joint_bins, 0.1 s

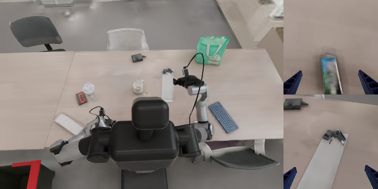R joints -22 -39 -11 -105 -46 68 -96, 537 -327 228, 80 20 -57, 24 -97 0, 103. L joints 6 63 -30 -147 18 84 18, 225 272 71, 38 8 -92, 20 -98 0, 89. Camera -167 24 1309, 46 -3 -89, -5 -100 1

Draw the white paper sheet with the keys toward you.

128 128 128 128 128 128 128 255 124 127 134 129 136 132 132 255
